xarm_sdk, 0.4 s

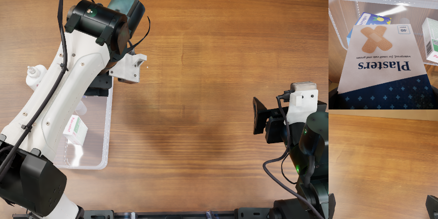R 253 -223 203, 87 8 -49, 9 -100 0, 94. L 317 195 224, 17 41 -90, -98 2 -18, 79. Camera 6 38 904, 31 -2 -95, -2 -100 1
right.set_servo_cartesian([253.1, -223.3, 203.3, -179.7, -60.4, 4.6])
right.set_gripper_position(840)
left.set_servo_cartesian([317.2, 195.1, 224.5, -168.7, 23.8, -86.3])
left.set_gripper_position(703)

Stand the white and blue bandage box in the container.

right.set_servo_cartesian([253.2, -223.2, 203.4, -179.7, -60.5, 4.7])
right.set_gripper_position(850)
left.set_servo_cartesian([310.8, 199.6, 222.2, -170.9, 25.5, -88.4])
left.set_gripper_position(663)
